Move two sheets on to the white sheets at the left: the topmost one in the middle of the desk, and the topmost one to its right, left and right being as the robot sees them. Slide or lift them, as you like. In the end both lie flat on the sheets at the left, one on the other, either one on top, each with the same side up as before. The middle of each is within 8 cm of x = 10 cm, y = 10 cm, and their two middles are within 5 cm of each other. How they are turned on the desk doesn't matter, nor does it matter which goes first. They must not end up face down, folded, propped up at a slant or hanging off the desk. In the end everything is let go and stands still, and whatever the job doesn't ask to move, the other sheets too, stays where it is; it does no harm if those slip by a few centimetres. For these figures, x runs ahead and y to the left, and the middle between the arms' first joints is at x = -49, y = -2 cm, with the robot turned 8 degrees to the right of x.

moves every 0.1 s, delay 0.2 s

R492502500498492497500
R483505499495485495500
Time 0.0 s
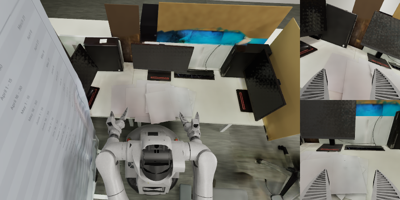C560 R578781386501538592600500499119e558736226 L448777389501535594594469511119e462737225

R478505500494480494495
R478504501494478493495
R479503502495478493492
R480502502495478493494
R482504501494478492491
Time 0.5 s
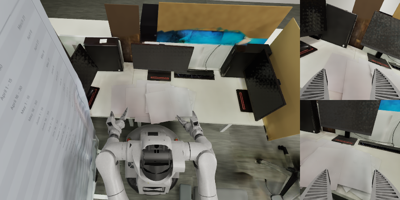C560 R569784385476549584594490533111e575745232 L448777389501535594594469511119e462737225

R482504501494478492494
R483504502494478492492
R485504502494478492494e563501548
R486504501495478492492e560493550
R487505500495478491494
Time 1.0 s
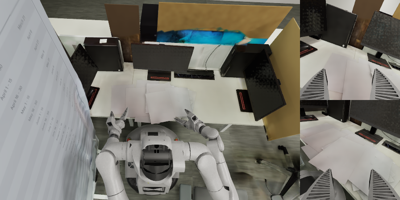C560 R561787384454563563572485567096e603753252 L448777389501535594594469511119e462737225

R487504501494478491492
R488504502494477491494
R488505502494478492492
R487504502495478492494
R488503503496478491492
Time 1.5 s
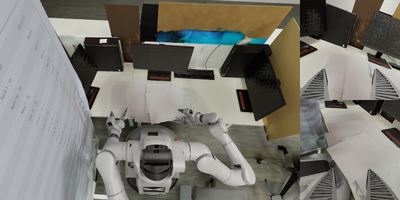C560 R554791383444576534538487591081e627744279 L448777389501535594594469511119e462737225

R489502504496478491494
R489502505496478491491
R491501509497478491494
R495497518500479490492e486514565
R484495517499476491494e471540571
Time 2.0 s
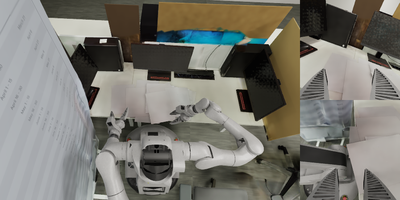C560 R546797379446584504504498600067e636729305 L448777389501535594594469511119e462737225

R481490518500481494500e474532560
R482485518502487496500e481517545
R489483519504495499500e491504524
R497492510
R501499503
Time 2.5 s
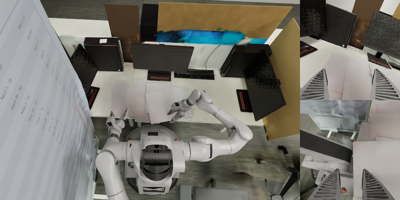C560 R542796382454588491481500598060e631735323 L448777389501535594594469511119e462737225

R501499502
hold
hold
hold
R493504499500500500488
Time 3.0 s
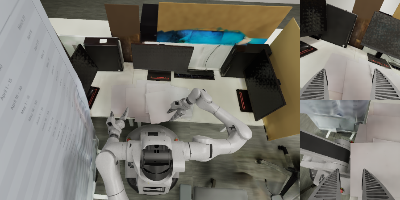C560 R542796383454588491481500598060e630735325 L448777389501535594594469511119e462737225

R486508498500500500488
R473514495500499500484
R465518494500499500489e488510515
R462519494501499501490e488508515
R466516499502500501495
R473519497
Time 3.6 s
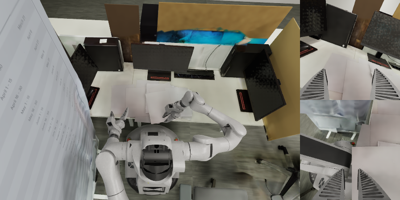C560 R530805380455589490481501598033e625741329 L448777389501535594594469511119e462737225

R478519496
R487517498e498500505
R493515498e502495503
R499505505
R499503500
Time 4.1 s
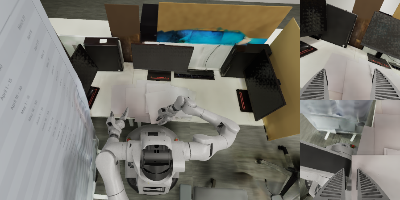C560 R521815379455589491481500598030e621745332 L448777389501535594594469511119e462737225

R499502498
R499501497
R499501497500499501470
R499501497500499501470
R499501497499500500492
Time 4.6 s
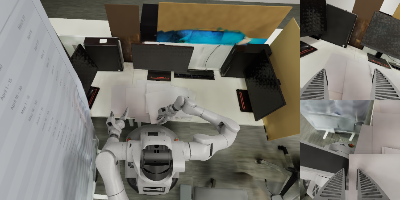C560 R521815380454589492481499598009e621744332 L448777389501535594594469511119e462737225

R498500498499500500493
R499500499500500500493
R500500499500500500493
hold
hold
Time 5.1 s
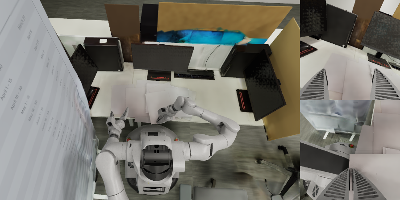C560 R521815379454589491480500598008e621744333 L448777389501535594594469511119e462737225

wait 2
R499489502
R499479504
R496463517
R492452526
R481453535e483477543
R472459536e477475546
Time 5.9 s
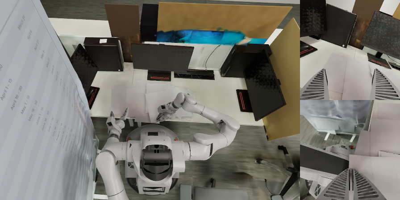C560 R520806382455589490480501598008e619741338 L448777389501535594594469511119e462737225

R461468546503503500493
R451481545502505500493
R446490543501507500493
R445493544501508501493e449489533
R445496543501508501493e448487528
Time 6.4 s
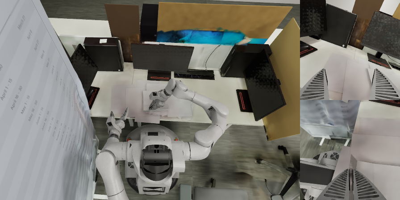C560 R502792400454589492486501599008e603735358 L448777389501535594594469511119e462737225

R446494544502508500493
R444498538501508500493
R443500537501507500493
R442502534507505499493
R439502532513502499493
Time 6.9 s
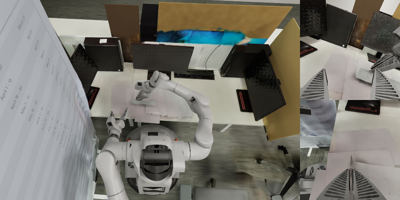C560 R473793423453588500503501600008e572731369 L448777389501535594594469511119e462737225

R442505517515500500493
R446507507517499500493
R457515487516499499493
R465519474516499499493
R479526464504500500493
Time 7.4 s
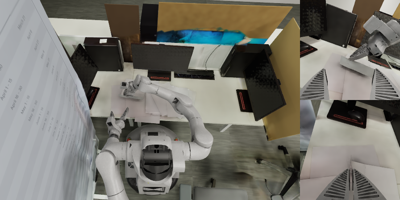C560 R446796432455585526505473596008e551734366 L448777389501535594594469511119e462737225

R489530459492500501493
R496531469482500501493
R498535473474500501493e486487503
R499526487481501501492
R499517498490500501493
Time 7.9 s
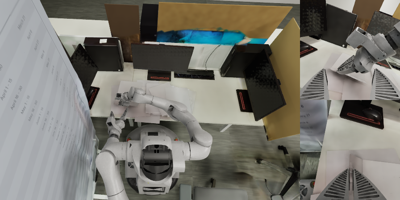C560 R440812413454588510505491600008e545742360 L448777389501535594594469511119e462737225

R498509498495499500523
R499501501499500500523
R498497500500500500517
hold
hold
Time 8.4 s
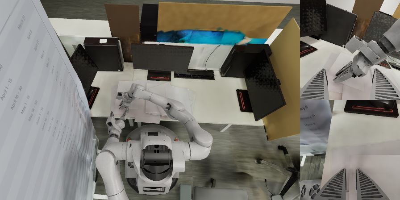C560 R440816413454589502505500600029e542739360 L448777389501535594594469511119e462737225

hold
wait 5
R502490502
R504480503
R521472505
R537469504
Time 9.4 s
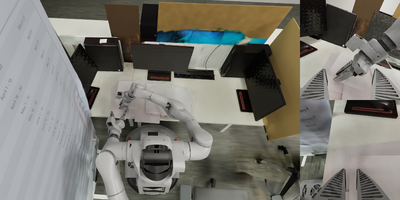C560 R441812413454589502505501600029e546738362 L448777389501535594594469511119e462737225

R555477502
R565484497
R571492492501499500500
R572497489
R572500487500499499500
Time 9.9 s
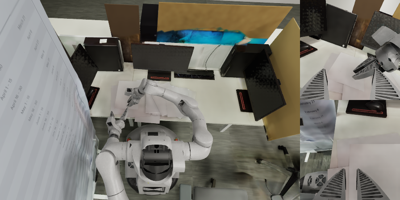C560 R466800411453588502503500600029e569738365 L448777389501535594594469511119e462737225

R572501485
R570500485500499499500
R570502484500498500500e567487473
R570502485500498500500e565484467
R572502489501498499500
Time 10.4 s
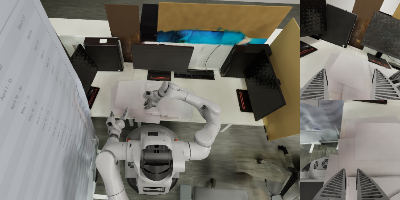C560 R500798402453588499500501600029e601736357 L448777389501535594594469511119e462737225

R570503485500498499506
R570503485500499499506
R568504486500499500507
R565506488500499500505
R557506490499499499506
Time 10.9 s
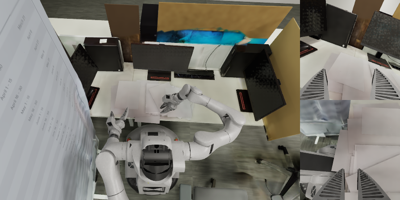C560 R531798397453588499497500600035e626728339 L448777389501535594594469511119e462737225

R549506493
R538505498500500500506
R530505499
R516504498
R505503497
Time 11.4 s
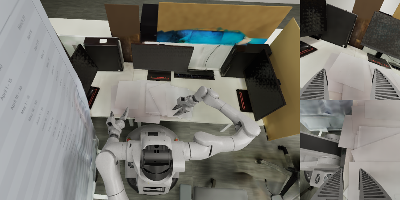C560 R555799394453588498496500600043e636720323 L448777389501535594594469511119e462737225

R500502497
R500502497
R500502497
R500502497
R499502498
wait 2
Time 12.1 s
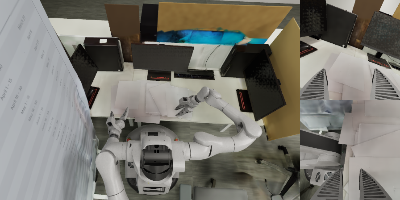C560 R557800394453588498496500600044e637719321 L448777389501535594594469511119e462737225

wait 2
R498509500500500500486
R495518499500500500486
R496527500501500499494
R496531500
R498525500
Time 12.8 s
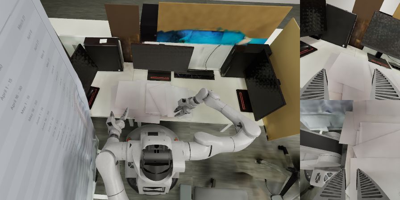C560 R555807393453588498495500600029e636721321 L448777389501535594594469511119e462737225

R499518501
R501511502
R502507502
R502503503
R502501503
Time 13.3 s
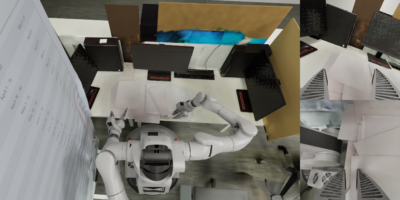C560 R554815392453588498495500600029e635725321 L448777389501535594594469511119e462737225

R502501503500501500471
R503501503500501500471
R502501502500500500492
R501500501500500500494
R501500500500500499494
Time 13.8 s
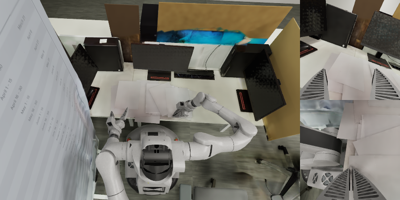C560 R555815393453588498496500600007e635725321 L448777389501535594594469511119e462737225

R501500500500500499494
hold
hold
hold
hold
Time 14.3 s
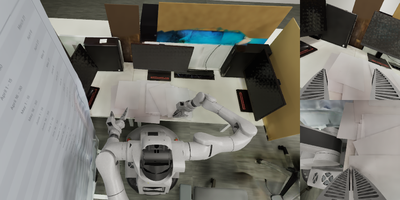C560 R555815393454589498496500600007e635725322 L448777389501535594594469511119e462737225

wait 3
R499490502
R499479504
R499462513
R498450520
R495445531
R494446539
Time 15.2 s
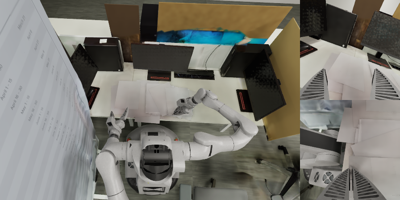C560 R555802397454589497495501600007e634723327 L448777389501535594594469511119e462737225

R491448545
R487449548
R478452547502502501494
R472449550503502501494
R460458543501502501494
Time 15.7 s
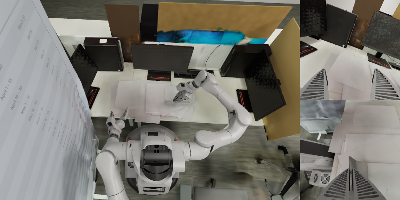C560 R551779417454589498497501600007e625718345 L448777389501535594594469511119e462737225

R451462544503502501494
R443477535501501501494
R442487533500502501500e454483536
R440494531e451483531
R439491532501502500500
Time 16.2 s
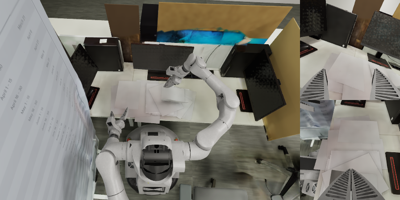C560 R528767436454589499501501600000e609709364 L448777389501535594594469511119e462737225

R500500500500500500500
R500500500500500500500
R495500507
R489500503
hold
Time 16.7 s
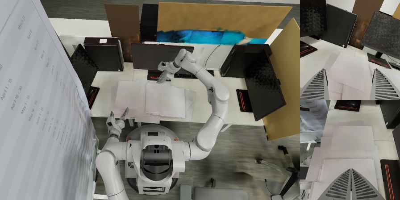C560 R516765443454589501503500600000e598705371 L448777389501535594594469511119e462737225

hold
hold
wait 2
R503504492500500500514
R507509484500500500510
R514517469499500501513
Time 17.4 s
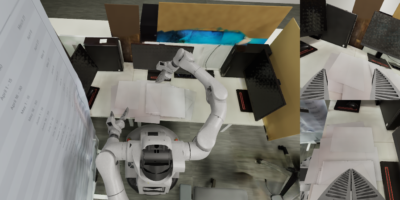C560 R517765443454589501503500600002e598705371 L448777389501535594594469511119e462737225

R519523460499501501506e542507475
R525531454499501500510e546509468
R528531453500501500508
R527535451499502500511
R527538451499502500508
